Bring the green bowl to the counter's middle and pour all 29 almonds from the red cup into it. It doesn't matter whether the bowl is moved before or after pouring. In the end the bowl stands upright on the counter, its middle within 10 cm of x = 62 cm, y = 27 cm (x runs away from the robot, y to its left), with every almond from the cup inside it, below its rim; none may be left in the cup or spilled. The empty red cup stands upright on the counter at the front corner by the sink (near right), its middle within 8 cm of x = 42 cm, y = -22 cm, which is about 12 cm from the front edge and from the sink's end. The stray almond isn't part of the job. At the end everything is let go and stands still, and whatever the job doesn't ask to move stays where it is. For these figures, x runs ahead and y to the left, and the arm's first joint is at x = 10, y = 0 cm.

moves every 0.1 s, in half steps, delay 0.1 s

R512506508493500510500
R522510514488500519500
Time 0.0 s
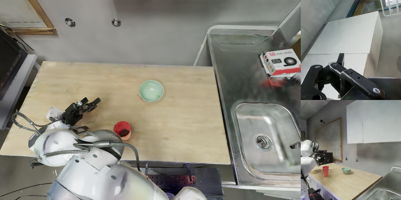C563 R438654329579455542526586543088e459615255

R541518526478498534500
R557518535471498544500
R570516541465498554500
R580514542462496560500
R584516541460496563500
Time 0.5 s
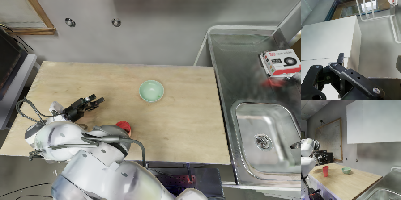C563 R444660335586480546506595530088e466608257

R588520536460494563500
R587524532461494562500
R587526529459492560500
R585530525459492558500
R583530524459492558500
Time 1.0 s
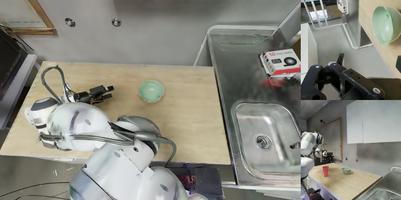C563 R457667345584528546466594505088e485590256

R580534521459492558500
R579536520459492558500
R575540519459492558500
R572542516461492559500
R565546515461494559500
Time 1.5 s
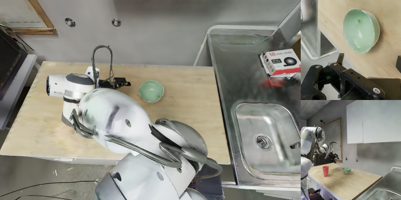C563 R470676353564569534432571482088e502580251

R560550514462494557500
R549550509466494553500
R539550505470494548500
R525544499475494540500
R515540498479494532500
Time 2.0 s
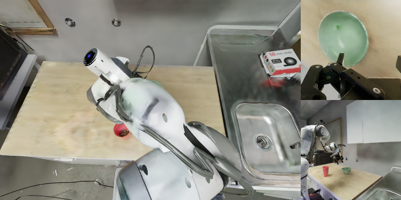C563 R480686357534593515413537468088e511578250

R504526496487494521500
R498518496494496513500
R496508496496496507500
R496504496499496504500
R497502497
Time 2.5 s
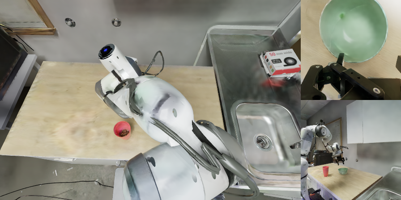C563 R482689357524597509410526464088e514578252

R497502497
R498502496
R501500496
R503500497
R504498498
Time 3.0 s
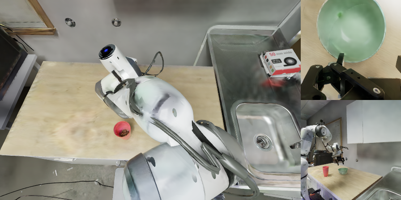C563 R481690357523597509410524463088e514578252

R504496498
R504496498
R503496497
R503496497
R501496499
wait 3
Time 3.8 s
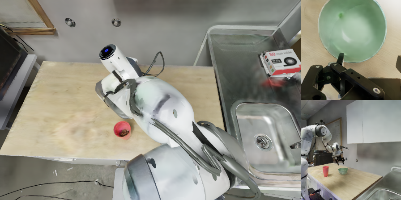C563 R481690356523597509410524463088e514578251

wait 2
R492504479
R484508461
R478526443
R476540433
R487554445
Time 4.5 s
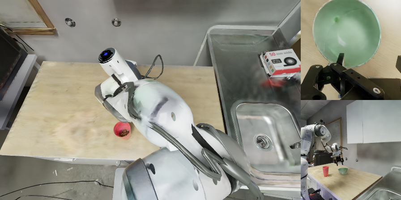C563 R480692352522597509411524462088e514577250

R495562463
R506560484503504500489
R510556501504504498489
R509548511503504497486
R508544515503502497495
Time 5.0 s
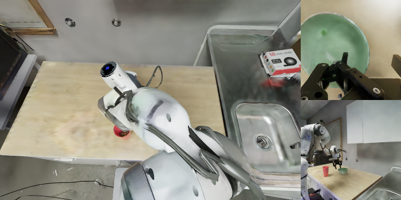C563 R480702345521597508410523462077e513577249

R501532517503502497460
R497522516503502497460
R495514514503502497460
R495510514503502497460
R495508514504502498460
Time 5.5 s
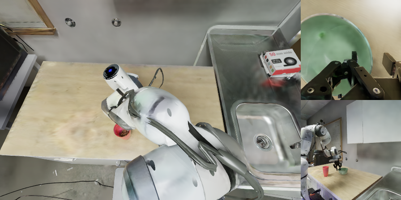C563 R481705345521597508410522462045e514578251

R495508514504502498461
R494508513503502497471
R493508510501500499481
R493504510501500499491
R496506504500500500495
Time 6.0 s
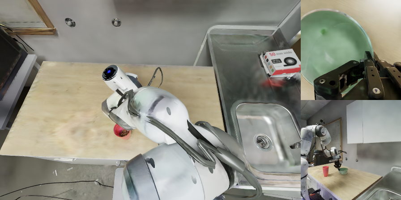C563 R480706346522597510410524463005e514578251

R497506503497500500495
R497506503497500500495
R497506503
R499506499
R499506499
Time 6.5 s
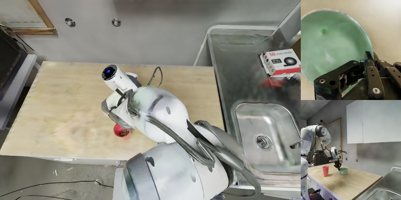C563 R480706347522597510410525464005e514578252

R500506497
R500506497
R500506497
R500506497
R500506497
R500506497
R500506497
R500506497
R500506497
R496484496
R491464495
R465444485497490500495
R442428472497480500495
R409428451497462500495
R389434435499448499495
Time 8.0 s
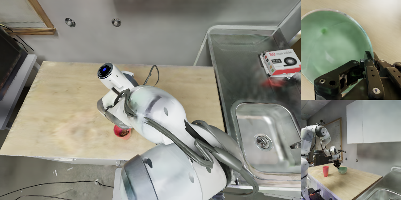C563 R474702347521597511412524459005e512578251

R384452426500440497495
R391472421500438497495
R414494431500444497495
R433510446501450499495
R461524465503466497495
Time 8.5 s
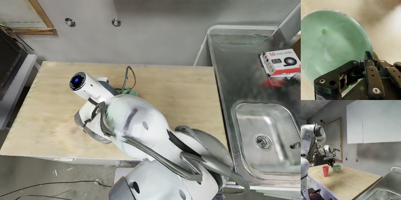C563 R449699336516597517431523431005e508577247

R479536479503478497495
R492536491501486499495
R498534496503492500495
R503518500
R506504500
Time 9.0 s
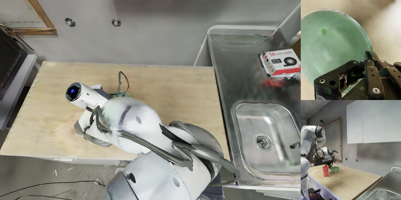C563 R444706332515597519440524423005e506578250

R505502497
R505502497
R505502497
R505502497
R507502495
R507502495
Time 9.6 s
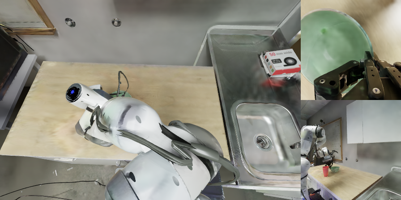C563 R444706333515597520441525423005e506578250

R508502494
R508502494500500500524
R508502494500500500524
R508502494500500500523
R505496497500500500513
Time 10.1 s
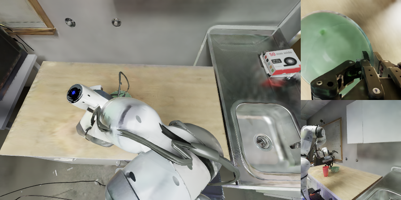C563 R445707332514597520441524423020e506578250

R500490500
R499488501
R500488503
R499488501
R500490500
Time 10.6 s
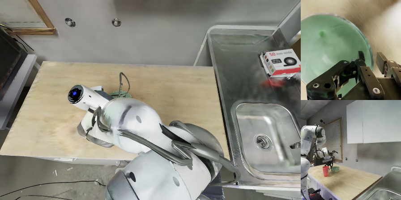C563 R445707332514597520441524423029e506578250

R500494500
hold
hold
R498480490497500497519
R495458485498498496519
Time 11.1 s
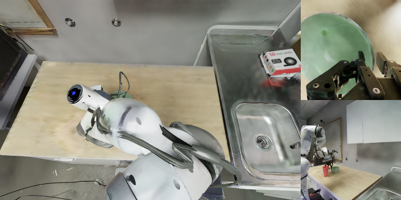C563 R445706333514597521441525423029e506578249

R494442473496490483530
R495434463496482472520
R495444452495470458518
R491456444493464448508
R493470442494458441513
